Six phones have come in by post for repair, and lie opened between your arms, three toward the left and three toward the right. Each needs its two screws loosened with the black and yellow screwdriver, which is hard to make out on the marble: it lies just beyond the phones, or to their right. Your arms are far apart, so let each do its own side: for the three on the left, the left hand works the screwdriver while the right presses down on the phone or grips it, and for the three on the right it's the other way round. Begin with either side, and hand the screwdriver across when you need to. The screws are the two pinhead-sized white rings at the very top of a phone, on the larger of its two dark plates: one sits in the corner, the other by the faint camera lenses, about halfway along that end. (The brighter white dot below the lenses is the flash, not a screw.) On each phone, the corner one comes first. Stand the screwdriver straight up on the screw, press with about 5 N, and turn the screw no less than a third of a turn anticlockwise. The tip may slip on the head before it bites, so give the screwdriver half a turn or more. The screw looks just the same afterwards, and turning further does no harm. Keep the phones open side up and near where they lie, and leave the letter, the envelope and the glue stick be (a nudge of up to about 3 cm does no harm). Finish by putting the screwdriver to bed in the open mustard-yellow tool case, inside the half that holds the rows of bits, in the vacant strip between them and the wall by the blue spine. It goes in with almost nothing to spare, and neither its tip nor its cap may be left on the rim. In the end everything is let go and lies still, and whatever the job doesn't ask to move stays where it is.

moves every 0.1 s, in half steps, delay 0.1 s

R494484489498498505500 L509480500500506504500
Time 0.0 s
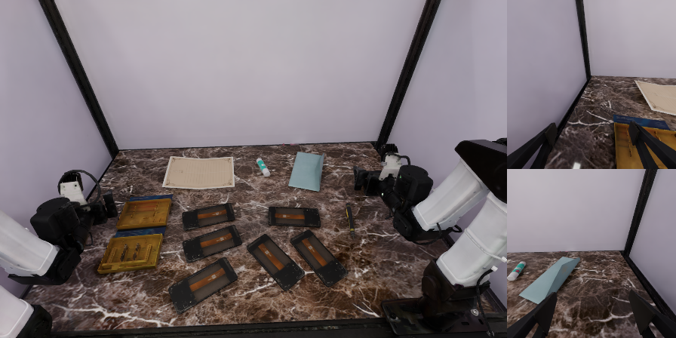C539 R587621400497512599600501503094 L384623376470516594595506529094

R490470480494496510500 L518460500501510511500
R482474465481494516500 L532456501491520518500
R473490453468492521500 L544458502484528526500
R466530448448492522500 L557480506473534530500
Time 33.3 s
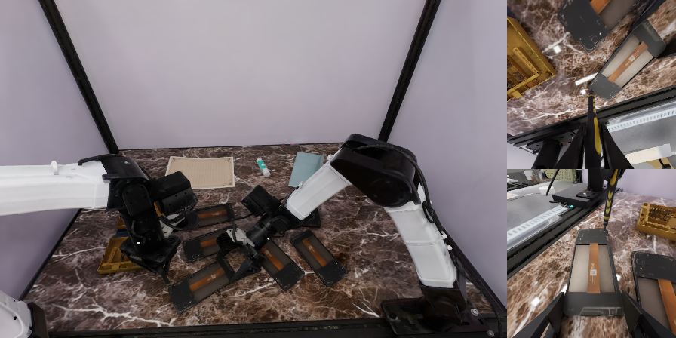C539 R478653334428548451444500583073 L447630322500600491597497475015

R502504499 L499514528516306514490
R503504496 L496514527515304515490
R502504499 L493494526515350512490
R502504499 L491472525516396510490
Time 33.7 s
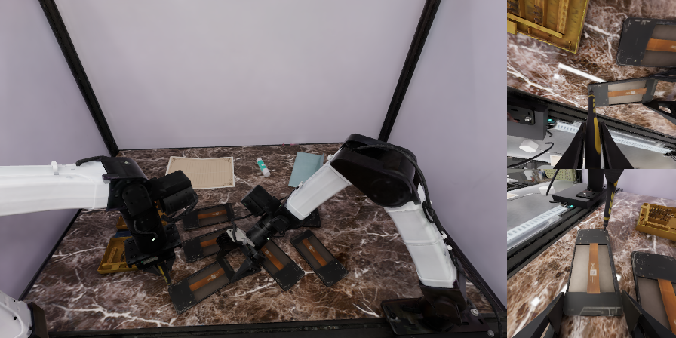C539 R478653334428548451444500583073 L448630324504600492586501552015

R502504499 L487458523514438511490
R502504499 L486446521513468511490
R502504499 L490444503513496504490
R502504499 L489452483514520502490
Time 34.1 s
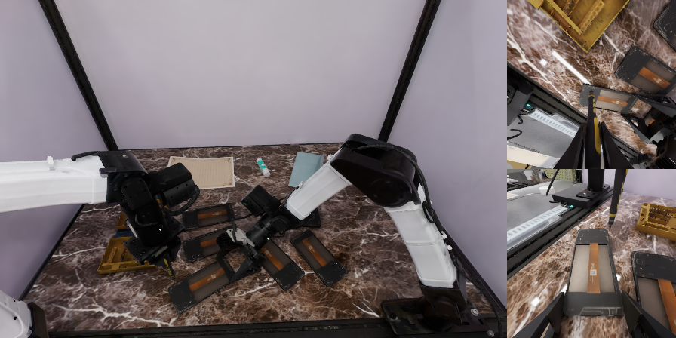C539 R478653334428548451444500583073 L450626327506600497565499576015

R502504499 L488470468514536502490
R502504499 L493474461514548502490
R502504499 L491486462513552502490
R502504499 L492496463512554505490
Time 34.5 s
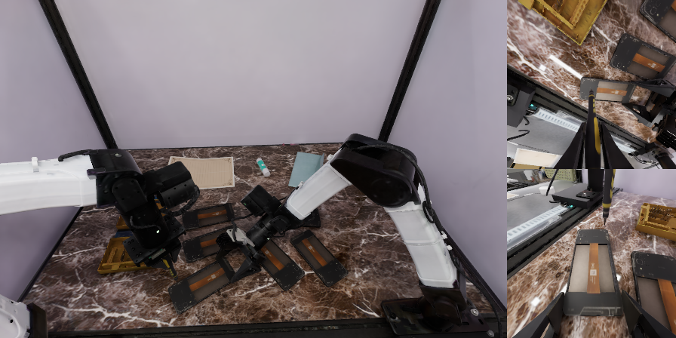C539 R478653334428548451444500583073 L452623323508600499576495565015

R502504499 L487496475512538505490
R502504499 L485498488510540506490
R502504499 L484502499509542509490
R502504499 L483500502509534509490
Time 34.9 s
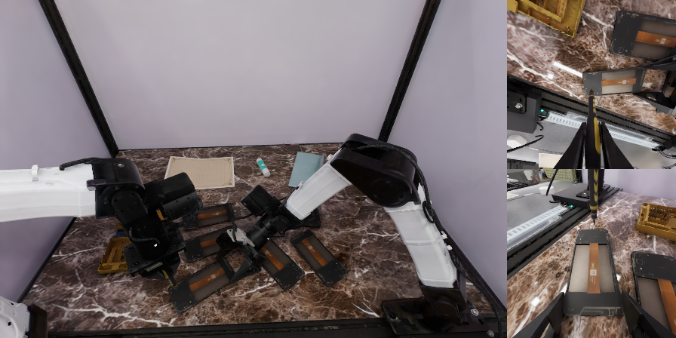C539 R478653334428548451444500583073 L453625319506600497588496548015

R502504499 L481500503511570508490
R502504499 L483500502513606507490
R502504499 L482500500513642507490
R502504499 L482500500514660506490
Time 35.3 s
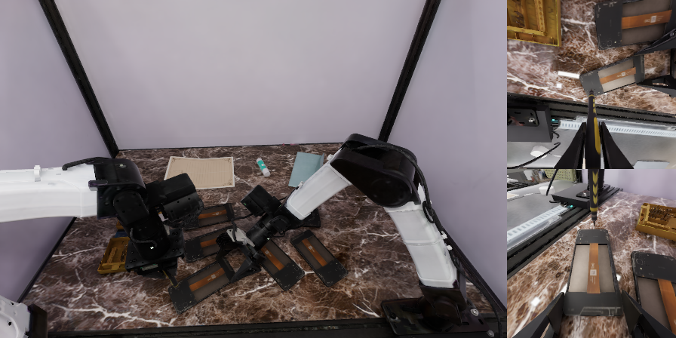C539 R478653334428548451444500583073 L454625319505600497598495517015

R502504499 L482500500514668506490
R502504499 L482500500514672506490
R502504499 L483498502514676506490
R502504499 L486498503514676506490
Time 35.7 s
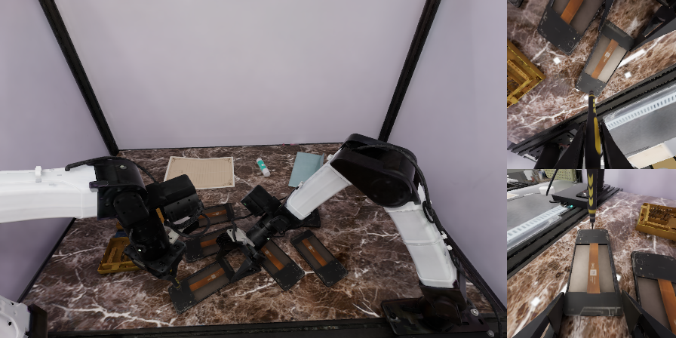C539 R478653334428548451444500583073 L454626318504600497583495445015

R502504499 L485500501514678506490
R502504499 L485500501514678506490
R502504499 L485500501513678504490
R502504499 L487500500513678504490
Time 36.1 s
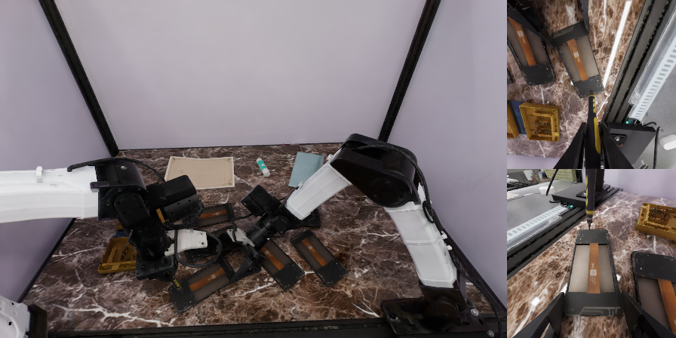C539 R478653334428548451444500583073 L453626317503600498517498401015

R502504499 L487498500513678504490
R502504499 L487498500513678504490
R502504499 L487498500513678504490
R502504499 L486498498512678505490
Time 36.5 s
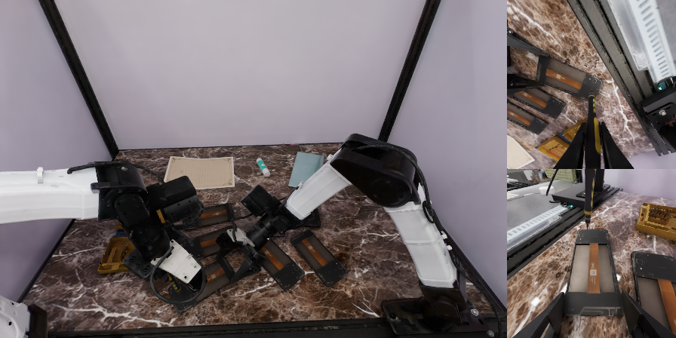C539 R478653334428548451444500583073 L452627317503600500440502420015

R502504499 L486504498510630506490
R502504499 L486508498509584504490
R502504499 L486512498507544505490
R503504501 L485510497505522506490
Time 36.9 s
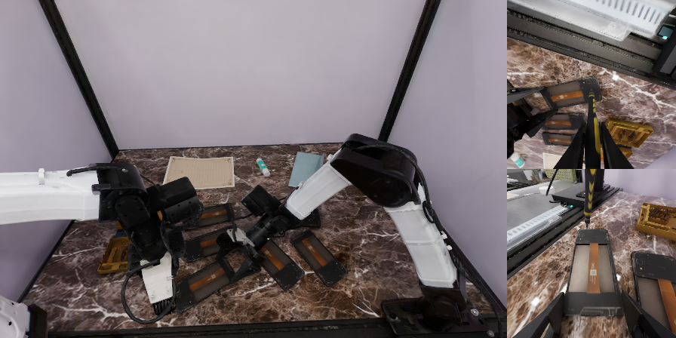C539 R478653334428548451444500583073 L452628317504600500405504468015

R503504501 L486504498505512506490
R502504499 L486500498505506506490
R503504496 L485500497505504506490
R502504499 L483500498505504506490
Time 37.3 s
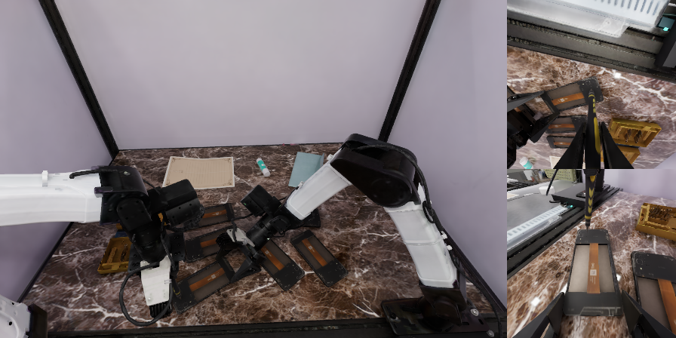C539 R478653334428549451444500583073 L452629318504600500404504474015

R502504499 L482498496505504506490
R502504499 L485496497503502505490
R502504499 L489494497
R502504499 L495492498
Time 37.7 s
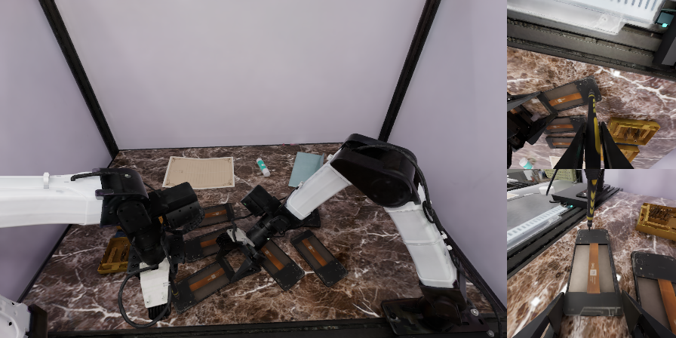C539 R478653334428549451444500583073 L451630318502600502403503475015

R502504499 L495492498
R502504499 L495494496
R502504499 L496496497
R502504499
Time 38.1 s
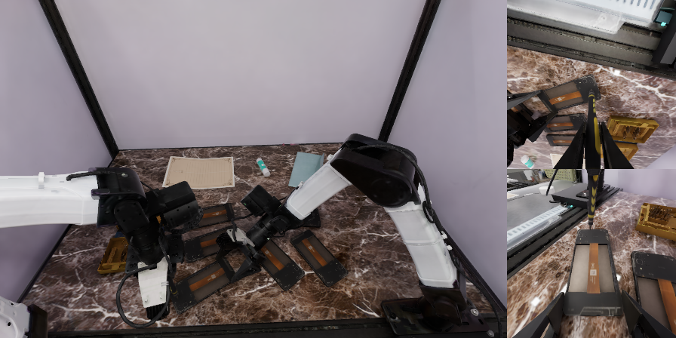C539 R478653334428549451444500583073 L451629318502600503403503475015

R502504499
R502504499
R502504499
R502504499
R502504499 L503494501
R502504499 L503488501
R502504499 L500484504
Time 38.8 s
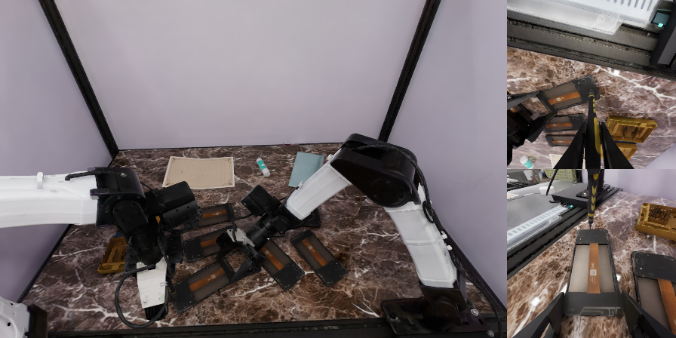C539 R478653334428549451444500583073 L450629317501600502403502475015

R502504499 L498480510502496499490
R502504499 L499480519504494498490
R502504499 L497482524505492497490
R502504499 L495486530507490496490
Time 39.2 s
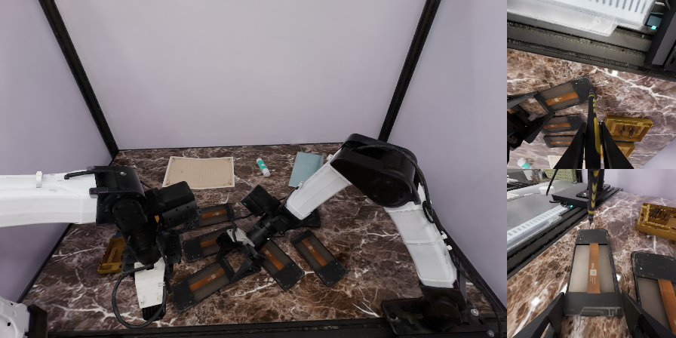C539 R478653334428549451444500583073 L449628317500600502403500475015

R502504499 L492486533507488496490
R502504499 L492486533508488498490
R502504499 L492488533508488498490
R502504499 L496488527508492498490
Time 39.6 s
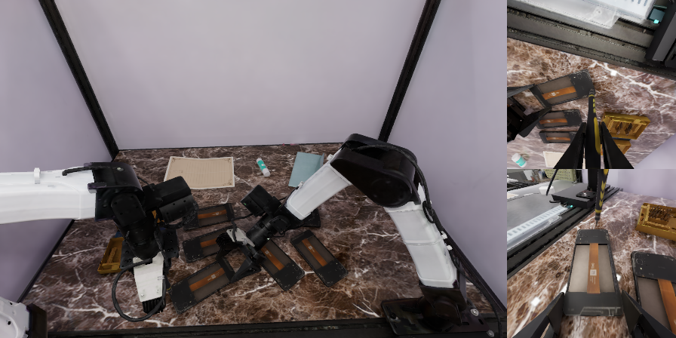C539 R478653334428549451444500583073 L447628320499600503404500471015

R502504499 L497490524505492497490
R502504499 L497492524505492497490
R502504499 L499496523505492497490
R502504499 L501500520505494497490
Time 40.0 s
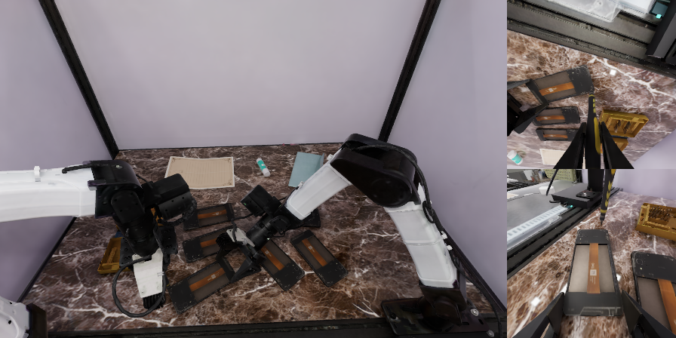C539 R478653334428549451444500583073 L446628321499600504405500468015

R502504499 L504504516505496497490
R502504499 L503508514504496495490
R502504499 L503508514505496497490
R502504499 L502506512
R502504499 L503502514504496498490
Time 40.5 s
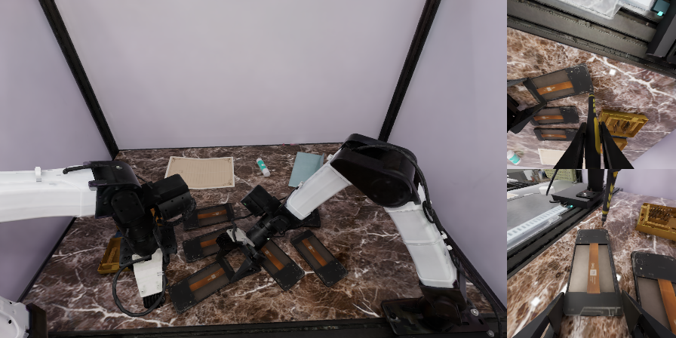C539 R478653334428549451444500583073 L445628322498600504405500468015

R502504499 L504502512
R502504499 L502502512
R502504499 L504502512
R502504499 L503502510
R502504499 L502502508
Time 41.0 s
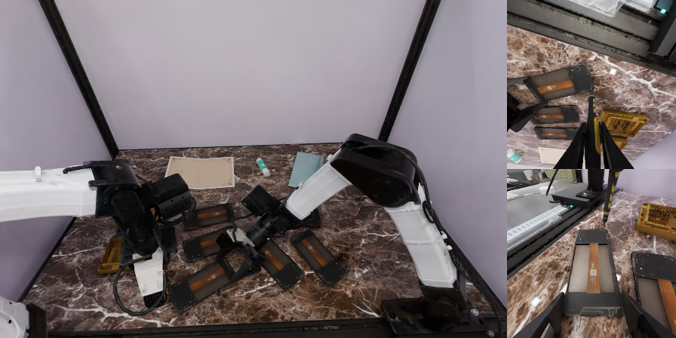C539 R478653334428549451444500583073 L446628323499600505406500467015

R502504499 L500502504
R502504499
R503504501
R502504499
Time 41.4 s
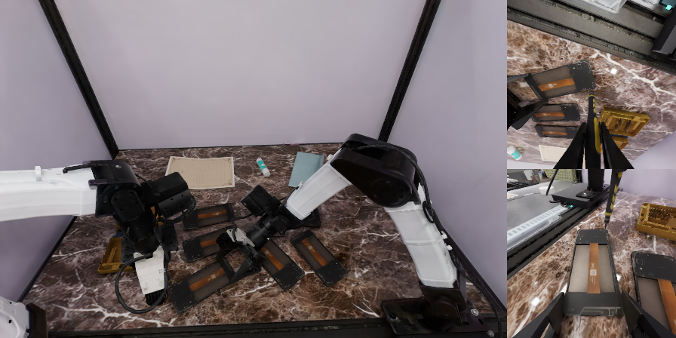C539 R478653334428549451444500583073 L446628323499600506406501466015

R502504499
R502504499 L501504502
R502504499 L502506504
R502504499 L503506505
R502504499 L505506506498500501490
R502504499 L505506504
R502504499 L504506503497502504490
R502504499 L504504503
